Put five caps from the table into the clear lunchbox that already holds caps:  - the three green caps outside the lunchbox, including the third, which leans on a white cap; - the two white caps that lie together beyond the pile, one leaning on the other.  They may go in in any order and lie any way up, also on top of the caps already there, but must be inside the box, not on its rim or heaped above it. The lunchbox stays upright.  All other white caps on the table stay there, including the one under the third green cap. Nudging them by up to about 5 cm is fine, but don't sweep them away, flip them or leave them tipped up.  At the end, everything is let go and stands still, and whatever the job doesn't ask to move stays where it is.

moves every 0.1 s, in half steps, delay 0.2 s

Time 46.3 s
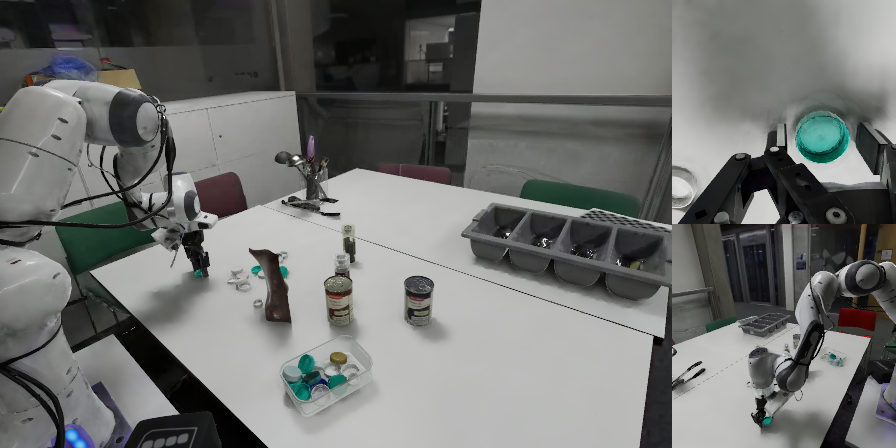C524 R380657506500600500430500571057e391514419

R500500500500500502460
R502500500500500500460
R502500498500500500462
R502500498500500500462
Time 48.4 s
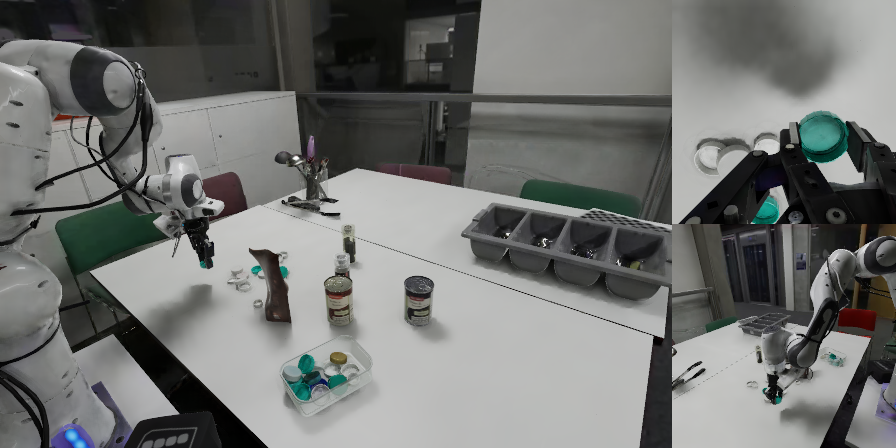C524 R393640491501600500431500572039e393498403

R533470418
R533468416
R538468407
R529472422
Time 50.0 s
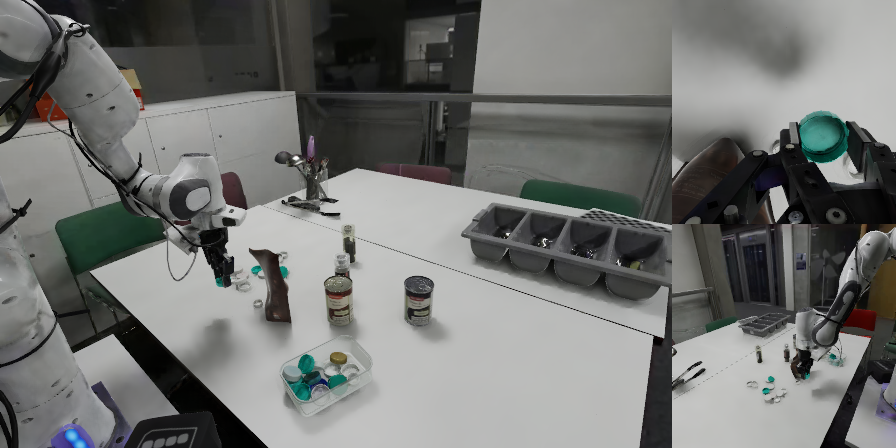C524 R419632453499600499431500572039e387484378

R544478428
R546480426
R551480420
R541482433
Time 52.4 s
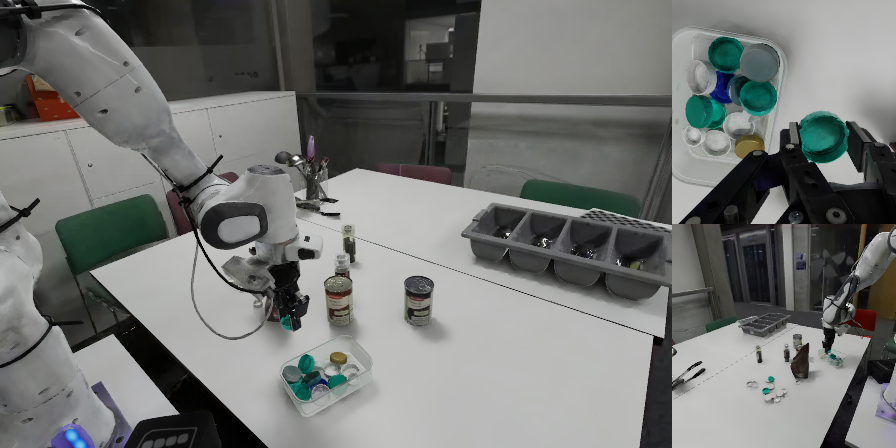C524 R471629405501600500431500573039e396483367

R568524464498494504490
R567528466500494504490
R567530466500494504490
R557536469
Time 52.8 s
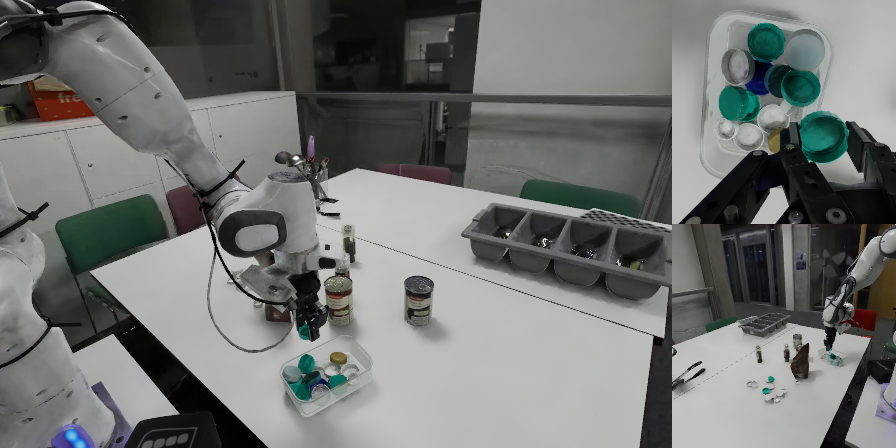C524 R480631399501600500431501573039e402485367

R546540479
R535538488
R528534495
R522524497
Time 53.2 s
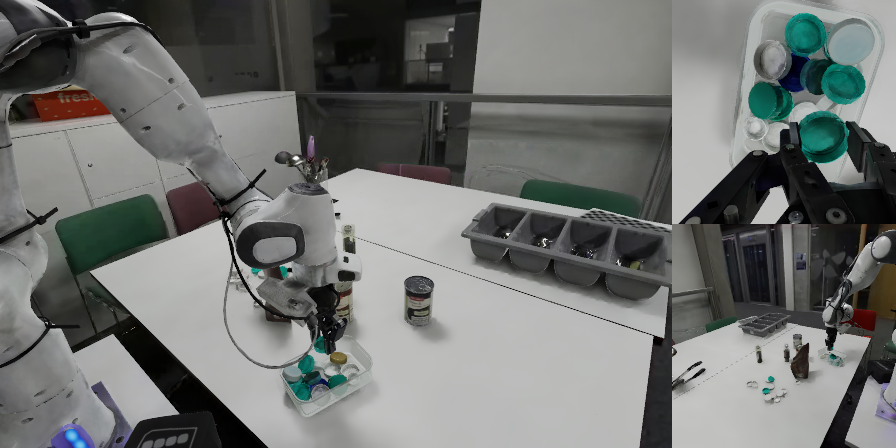C524 R488636393500600499431501572039e410489369

R516520500
R512518501
R508520503
R506520503
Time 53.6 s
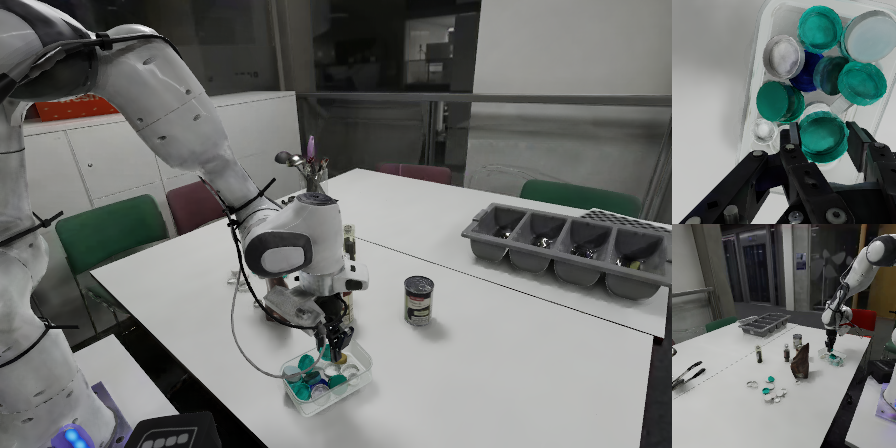C524 R491640393500600499430501572039e414491370

R506522503
R506516503
R506510503
R506504503
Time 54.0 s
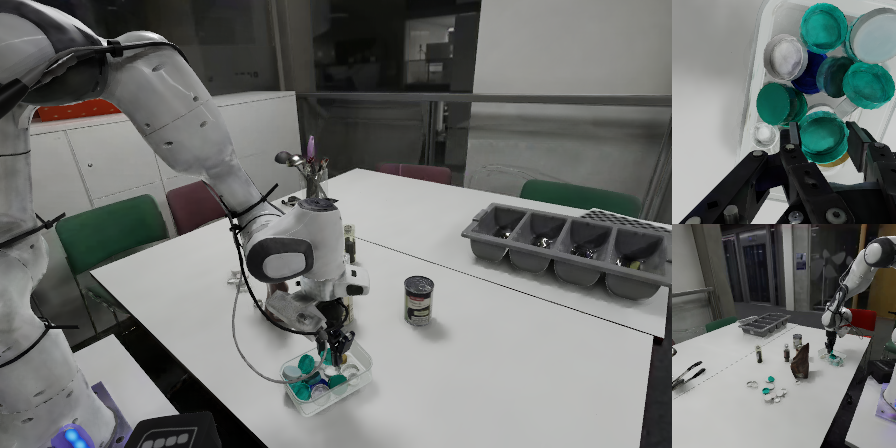C524 R491642392500600498430501572039e416492371

R504502504
R504500504
hold
hold
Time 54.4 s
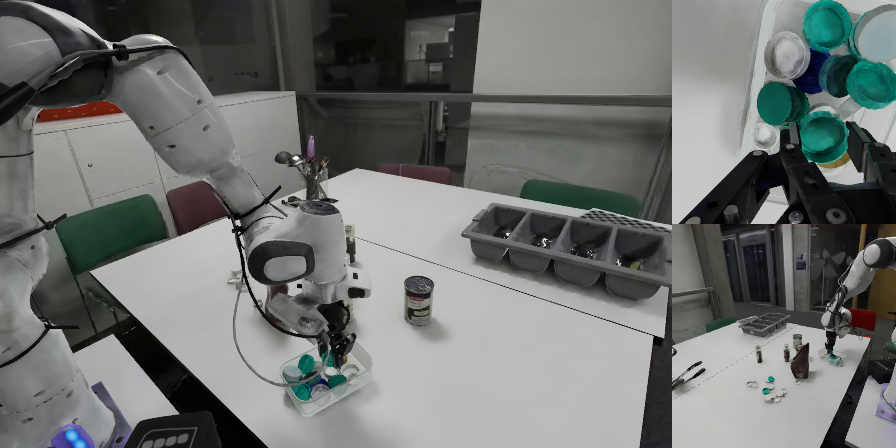C524 R492644392499600499430500571039e417493371

R498500504
R496500502
hold
hold
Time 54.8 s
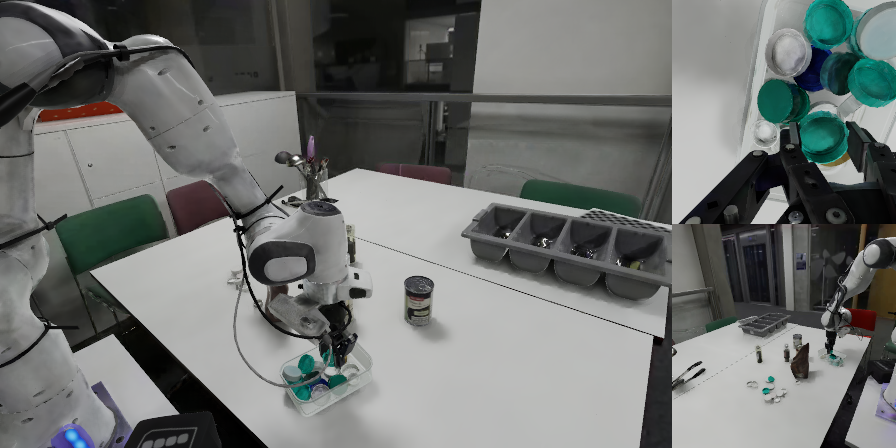C524 R492644393499600500429499571039e417493371

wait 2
R496510498
R494520497
R494526497
R494528499
R496520498
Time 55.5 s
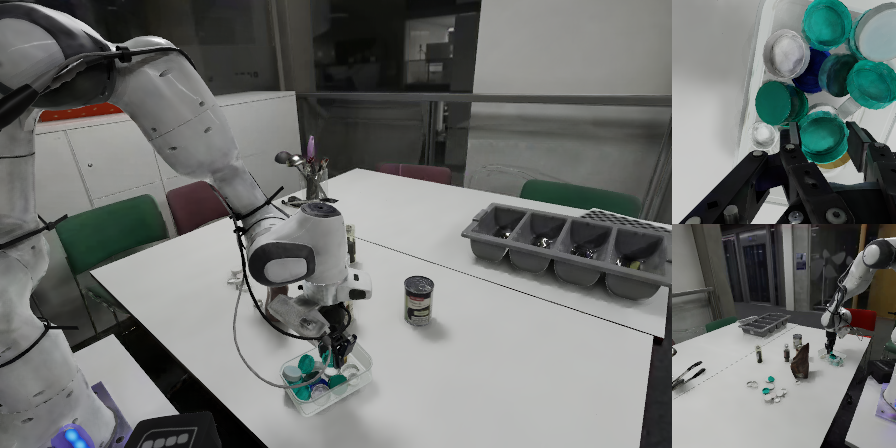C524 R491645393499600500430499571039e418494371

R498510500
R500504500500500498514
R502500500500500498510
R502498500500500498510
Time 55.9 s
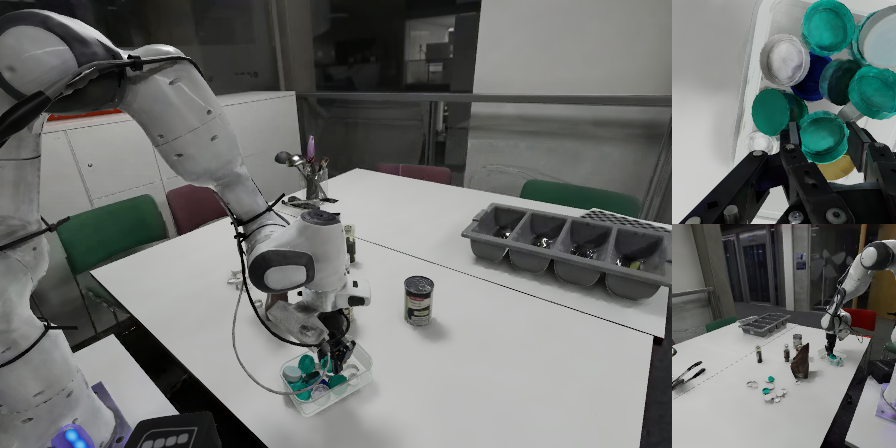C524 R491648392498600500430499571039e420495372

hold
hold
hold
hold
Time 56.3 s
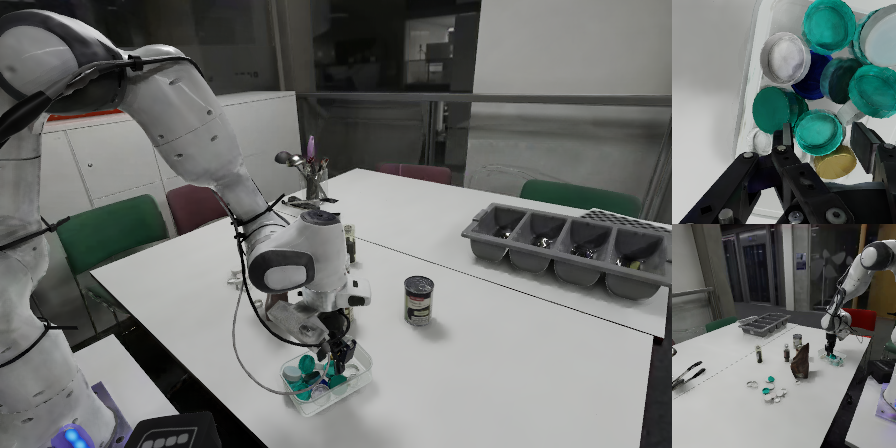C524 R491648393499600500430499571049e420495372

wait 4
R494468501
R490434501
R455410515498494500500
R417392528496488502500
R391408535494486505500
R379428534493488505500
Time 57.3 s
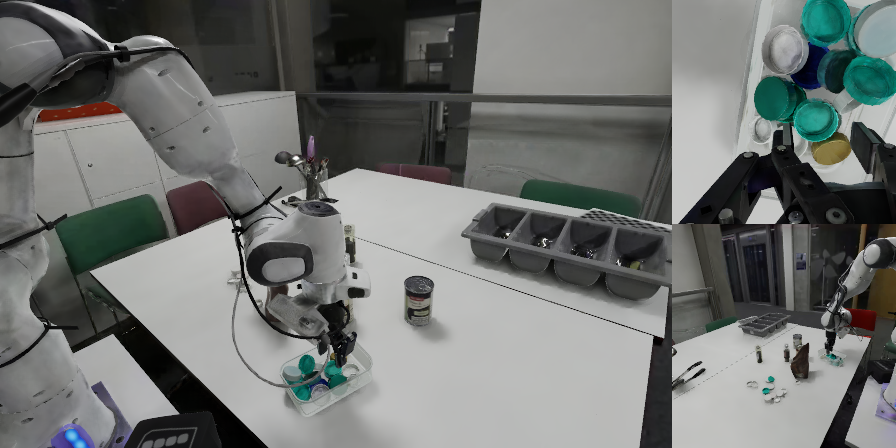C524 R492644393501600501429500571049e417493371

R381450530493490505500
R409468517492494503500
R415476516492494503500
R416478520492494503500
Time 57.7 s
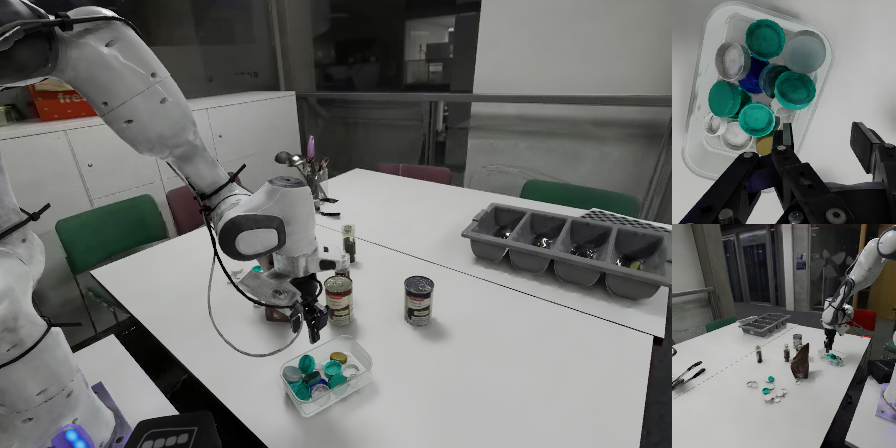C524 R476633401500600500423500564049e402486368

R409480529492492503500
R426480523492494503500
R425480529492494503508
R423480531492492503508
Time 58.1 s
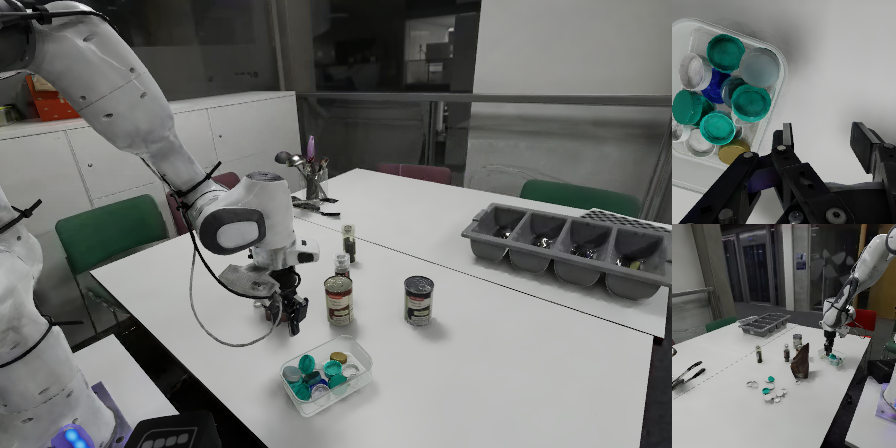C524 R467632405499600498421500561049e397484367

R416482540490492503506
R433482530492494503500
R433484532492494501500
R432484536490494501500
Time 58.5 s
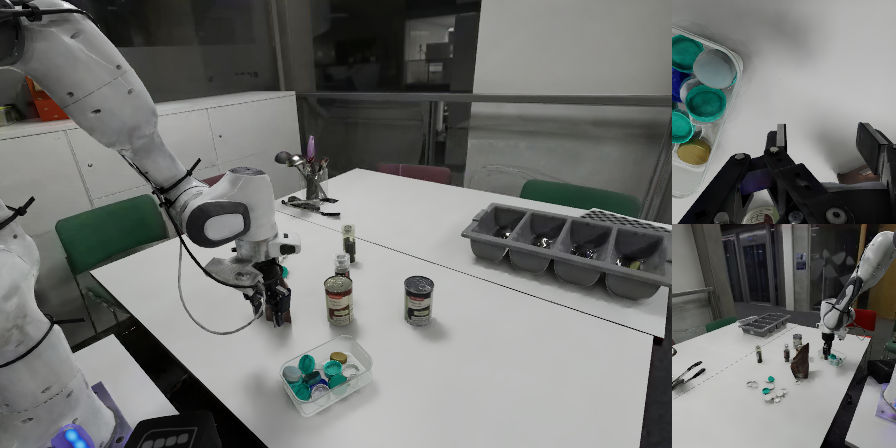C524 R457631411498600497418500557057e391482367

R422486543490492503500
R437486533490494501500
R438486537492494501500
R438488539492494501500
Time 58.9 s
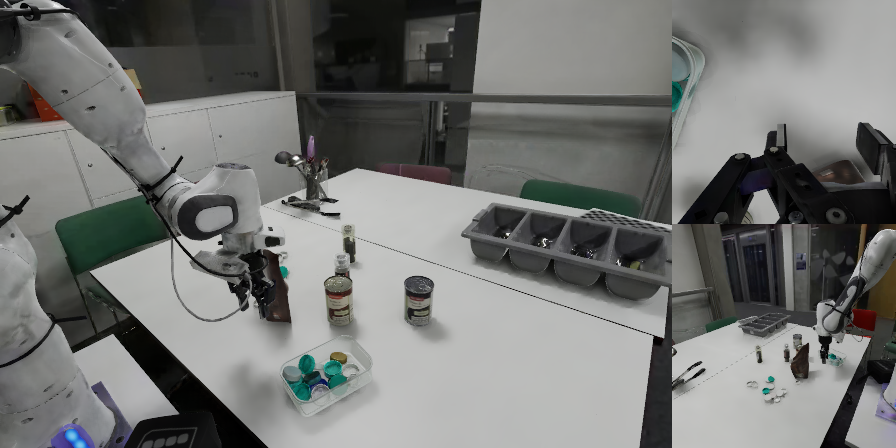C524 R446631419498600495414500552057e388482368

R429490548490492501500
R444490537490496501500
R443490543490494501500
R445488549490494501500
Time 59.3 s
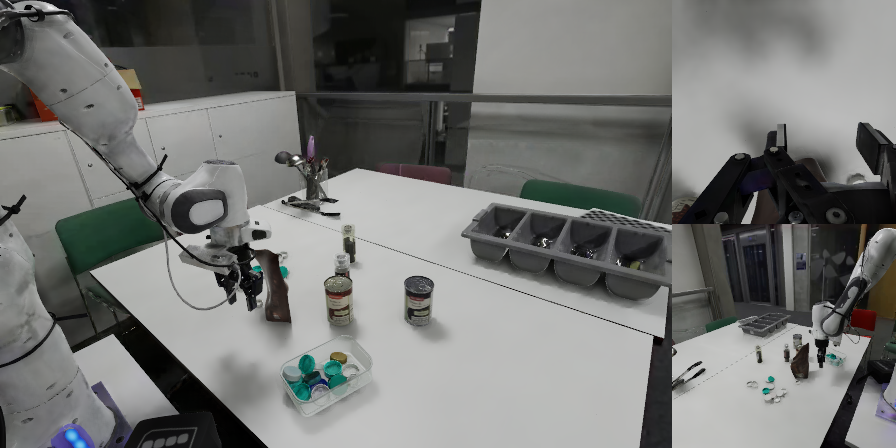C524 R438631425498600494412501548057e386482369

R440490559490492501500
R453492548492496501500
R452496552490494503500
R450500556490494503500
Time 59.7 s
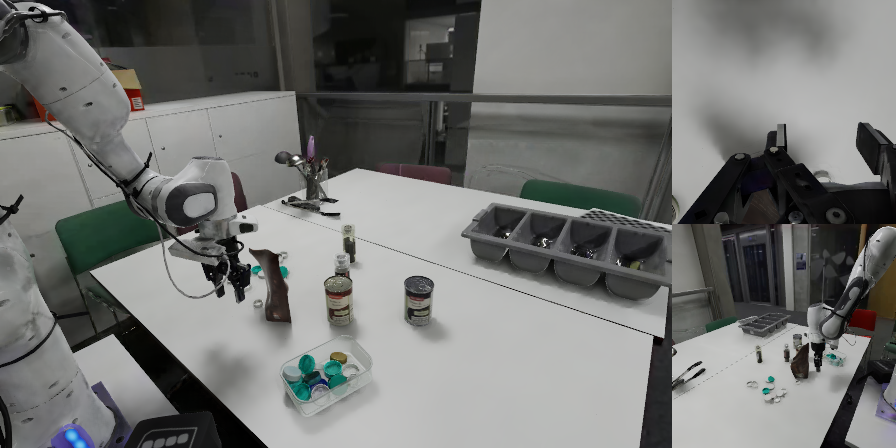C524 R429630432498600493410501543057e384482370

R443502567488492503500
R456502553490496503500
R457504559488494501500
R457506563488494501500
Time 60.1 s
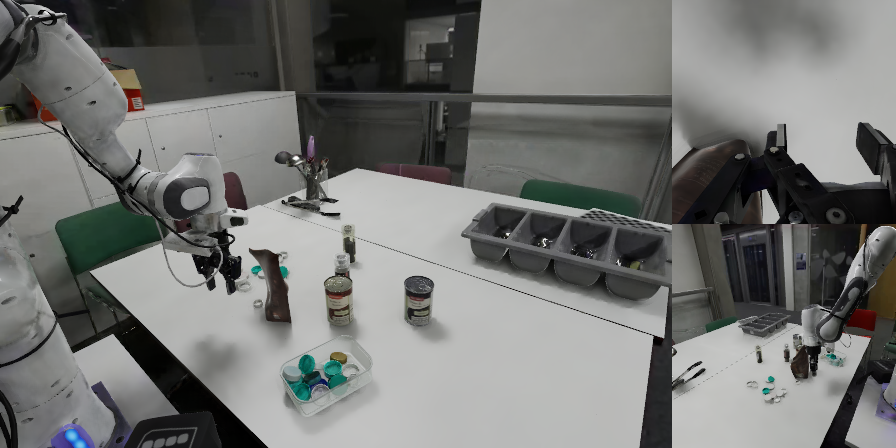C524 R420630442498600491408501538057e384482373

R450506574488492501500
R461504561490494501500
R465506566490494501500
R472508572488494501500
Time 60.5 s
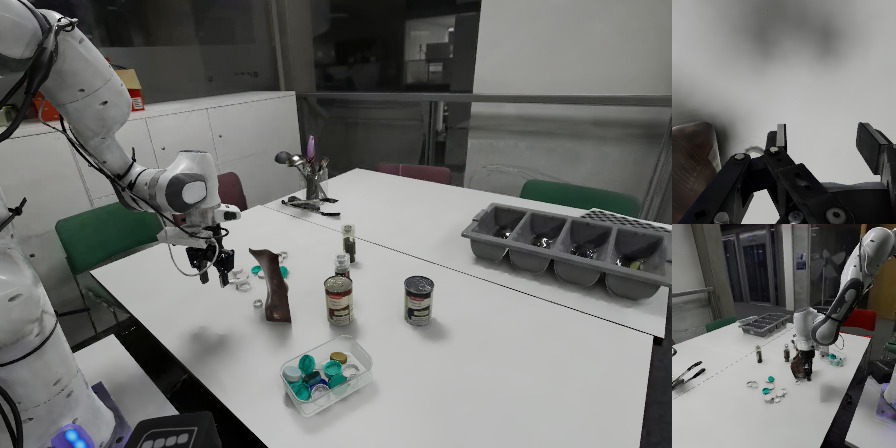C524 R414630449497599490406501534057e385484377

R471508584488492501500
R478508567488496501500
R490512574488494501500
R505514578488494499500
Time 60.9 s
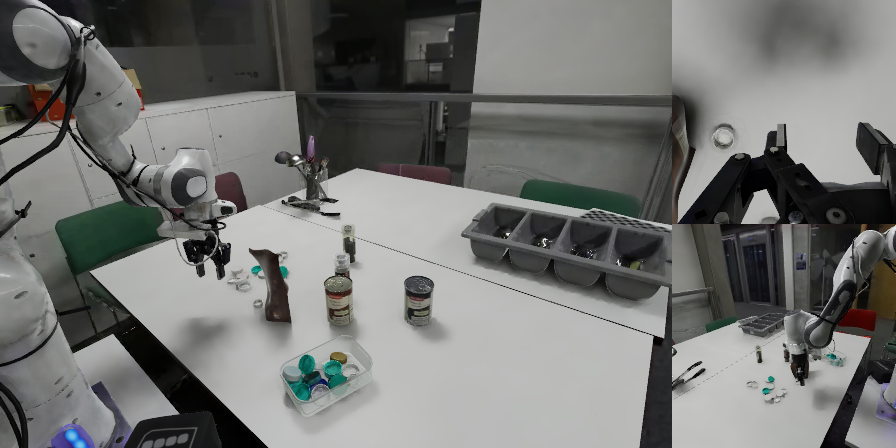C524 R408631459497599488404501529057e388486383

R513514591488492499500
R512512573490496499500
R530516569490496499500
R550518565488494497500
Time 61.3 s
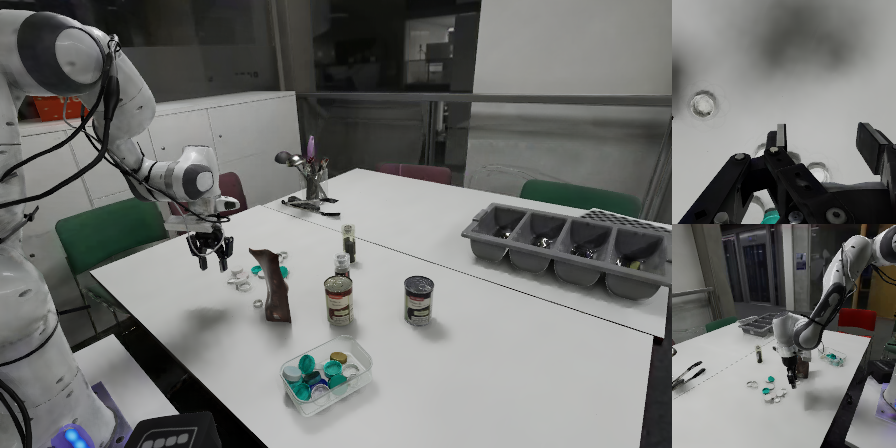C524 R407632470497599487403500524057e392490390

R568518569488492497500
R559514554488494497500
R566514549490490499500
R576514546490488499500
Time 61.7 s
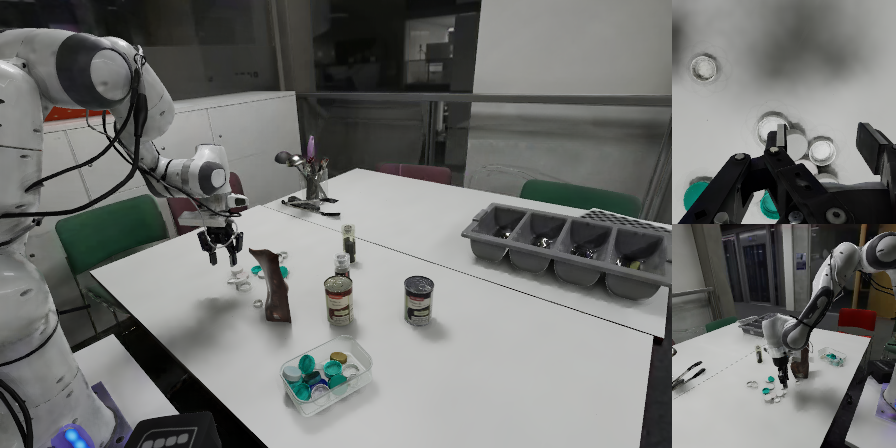C524 R412634481497599485402500521057e398496398

R590514546488486499500
R575510536490490499500
R579512535490488499500
R583514537490488499500
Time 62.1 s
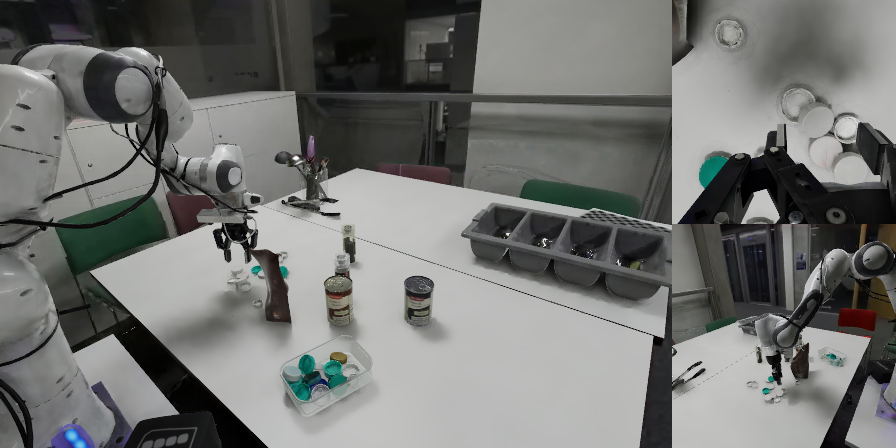C524 R421636487497599483401500517057e403502403

R593514540488486499500
R578510531490490499500
R578516531490490499500
R574518530490490499500
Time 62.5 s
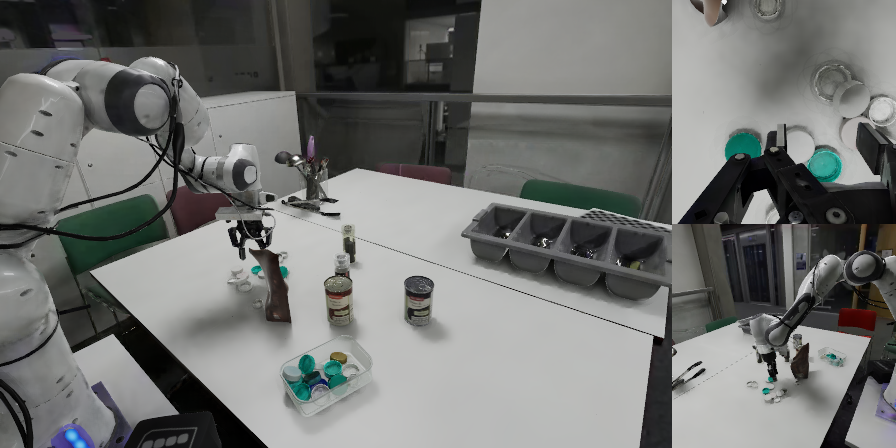C524 R430637491497598482401500512057e406507407

R572518528490490499500
R567516526490490499500
R561514521492492499500
R550516516492494499500
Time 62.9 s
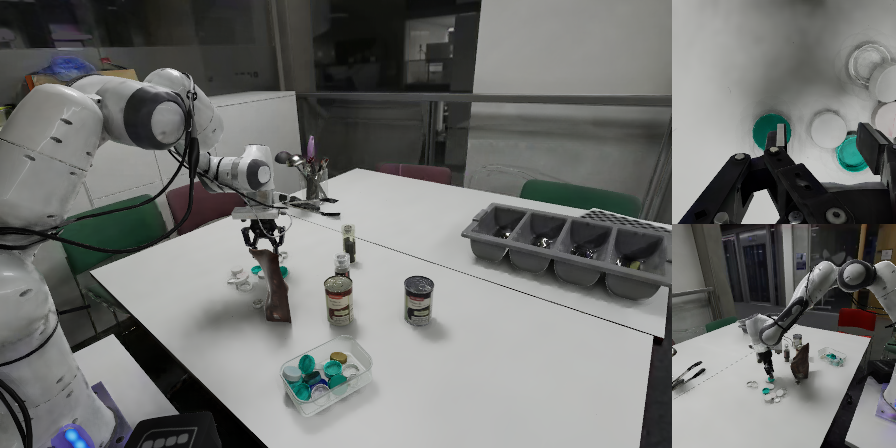C524 R440640496498598480400499507057e411514411

R539518510492496499500
R533518504492498497500
R529516503492498497500
R526514501492498497500
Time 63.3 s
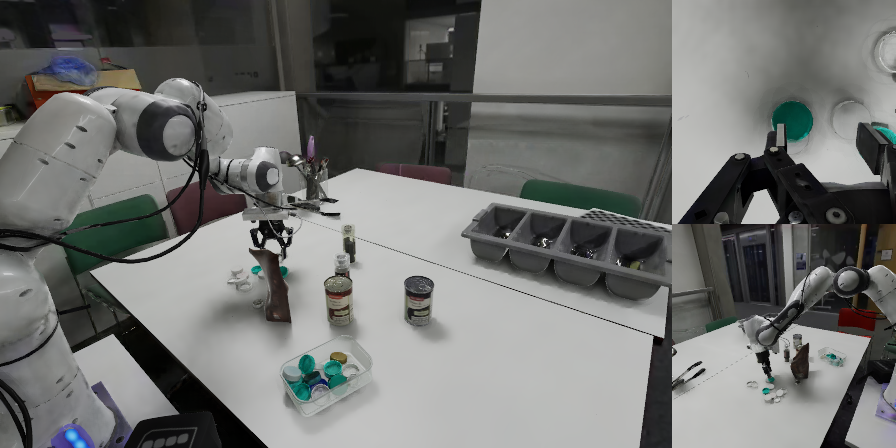C524 R444642499498598479400499505057e413519413

R526514501494498497500
R526512501494498497500
R524508499494498497500
R522502499494498497500
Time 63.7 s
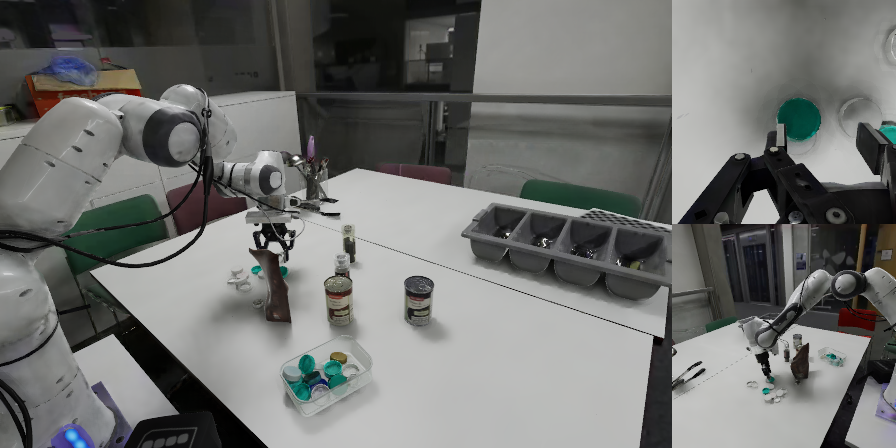C524 R446646500497598479400498505057e414522415

R520498498494498497500
R520496496494498497500
R518496496494498497500
R517496494494498497500
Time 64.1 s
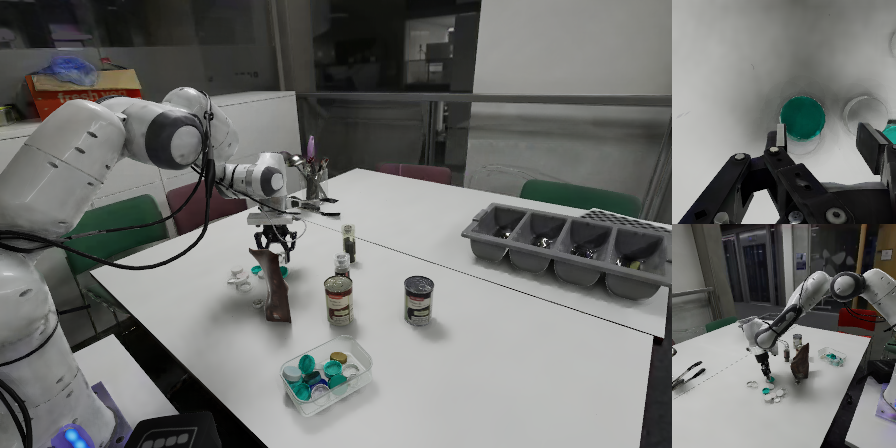C524 R446647500497598479400498505057e414523415

R516498496494498497500
R510500499
R504500500
hold
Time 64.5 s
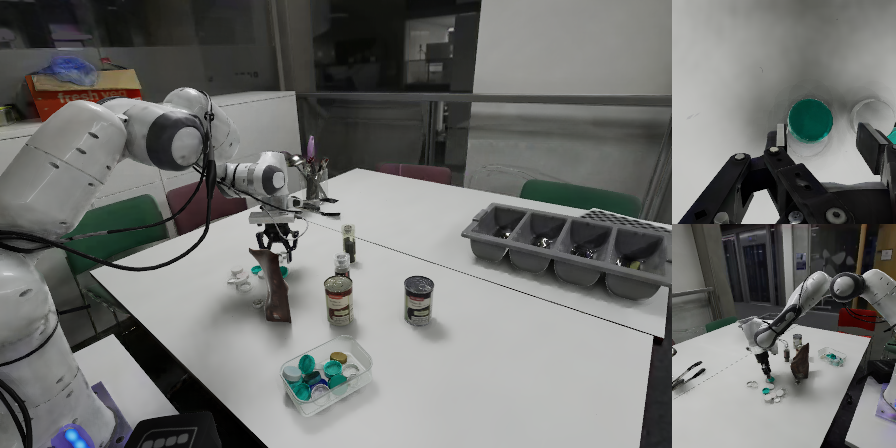C524 R448646500498597477400499505057e415524415

hold
hold
hold
hold
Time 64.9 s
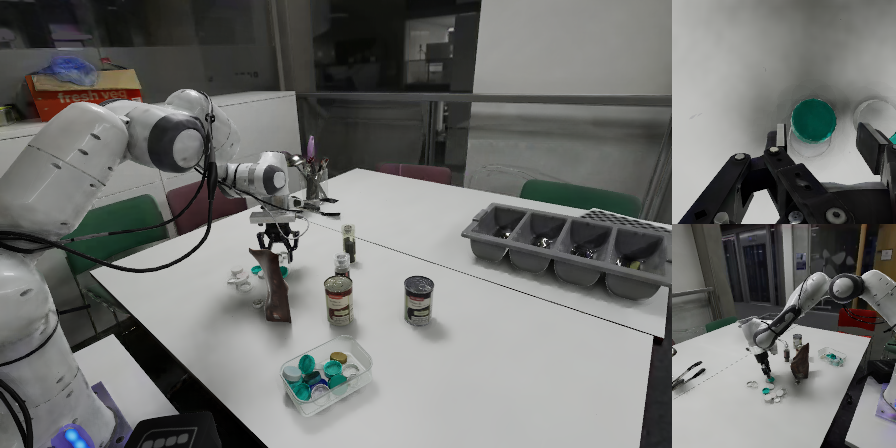C524 R449646500499597476400500504057e415525416

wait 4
R502512496500510500500
R501524492498516500500
R501532490498522500500
R497536492498524502500
R494532497500520502500
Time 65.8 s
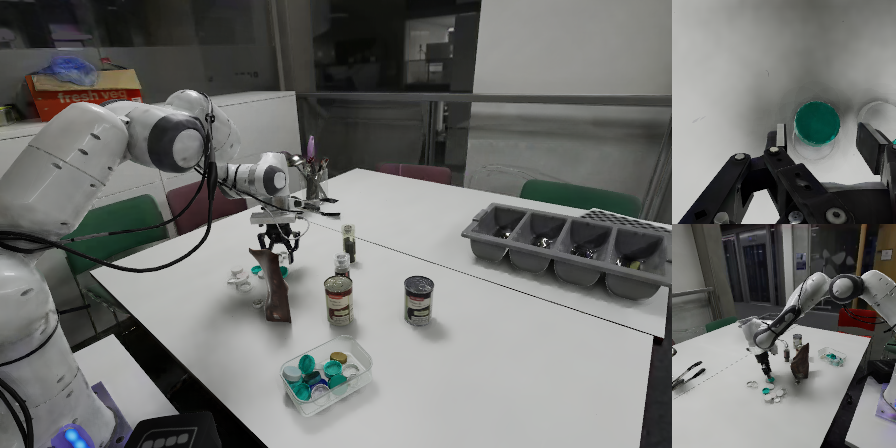C524 R450647499499597475400501506057e415525416

R492526503502516502500
R491524505504512502500
R491524507504510502500
R491526509504510502500
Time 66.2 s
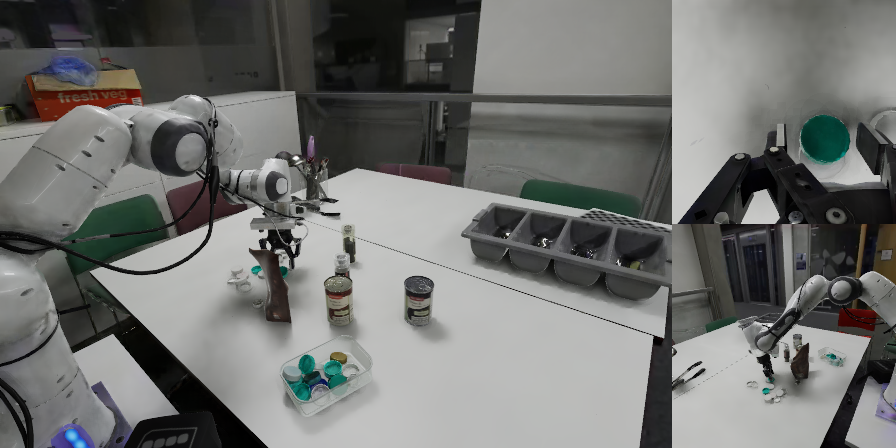C524 R450651496498596473401501512057e415527417

R491524509506508501500
R493520511506508501500
R493516513506508501500
R493512513506508501500
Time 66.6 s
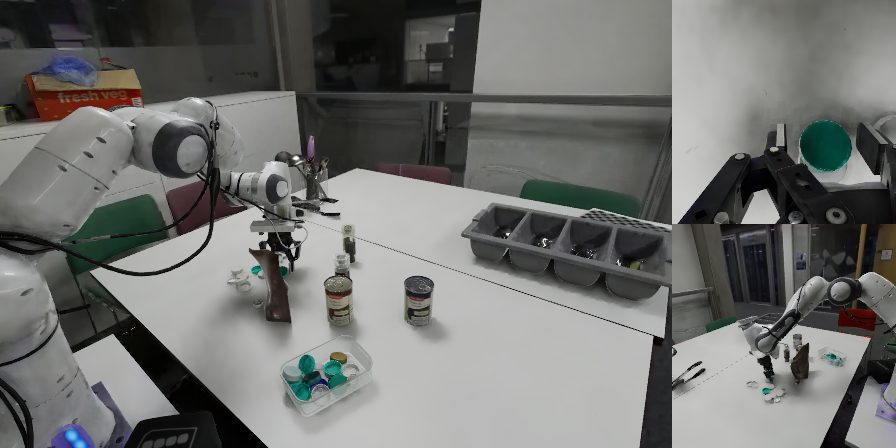C524 R450653496498596472401501513057e416528417

R494510515506508501500
R494510515506508501500
R493510511506506501500
R495508507504504502500
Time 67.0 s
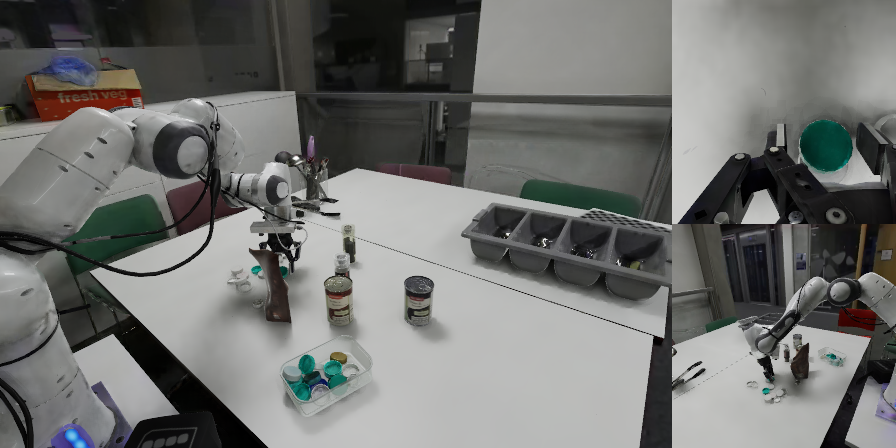C524 R450654496497596473401501514057e416528417

R496504502
hold
hold
hold
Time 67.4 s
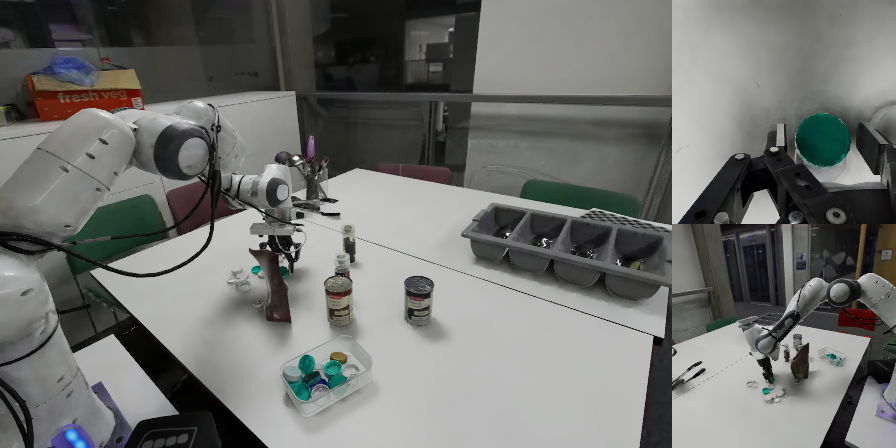C524 R449655497496597475401500516057e416529417

hold
R500498498500500500460
R500498498500500500460
R500498498500500500460
R500498498500500500460
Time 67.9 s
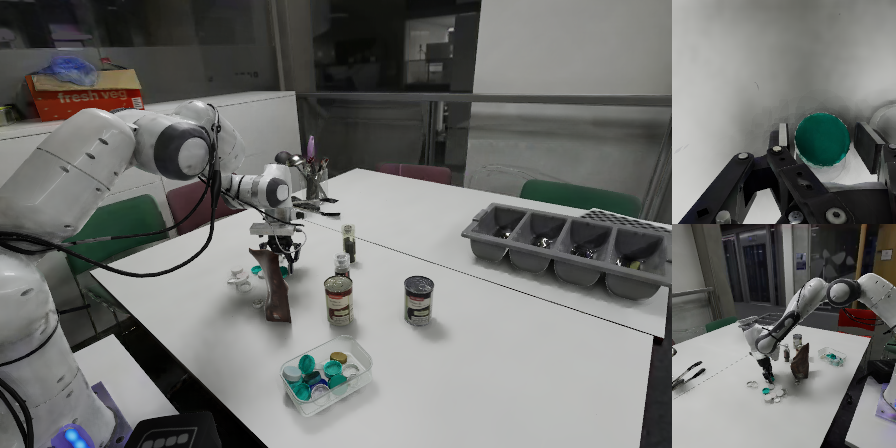C524 R449655497496597475401500516054e416529417

R500498498500500500461
R500498498500500500461
R500498498500500500461
hold
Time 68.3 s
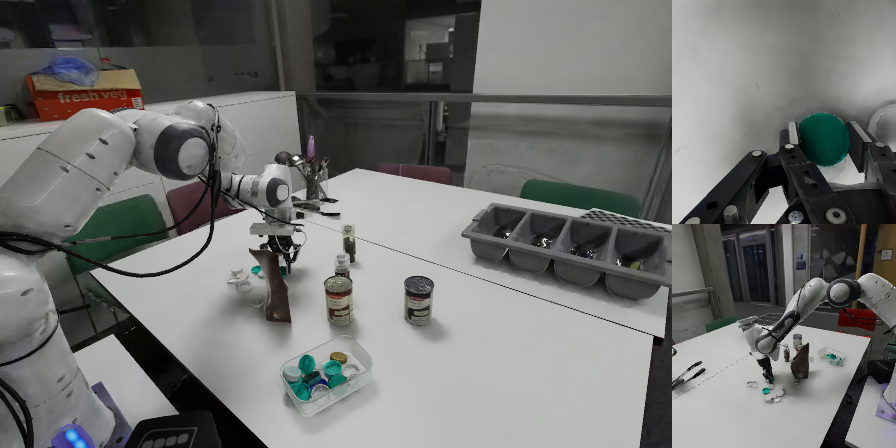C524 R449655497496597476401500516040e416528417

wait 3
R498470496
R498444496
R468412484500506500490
R440390467498514500490
R414402450496516500490
R400422439494516501490
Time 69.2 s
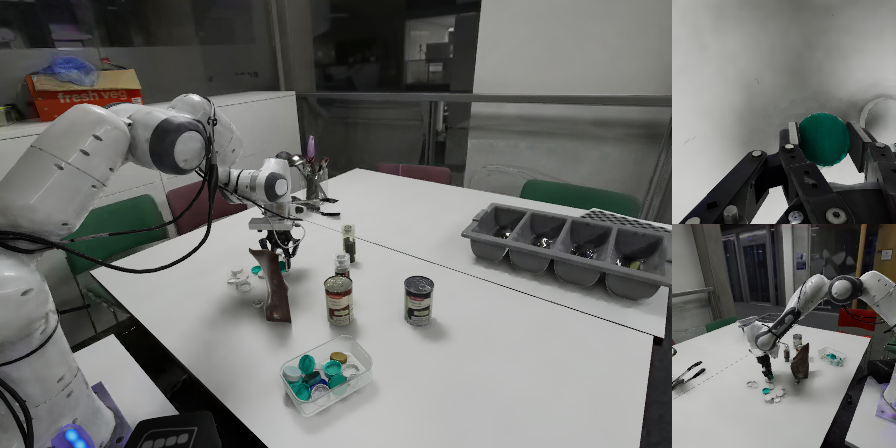C524 R448649498496597477402500518040e415524416

R398446435494516501490
R421468447494512501490
R426478452498510500490
R424480454500512500490
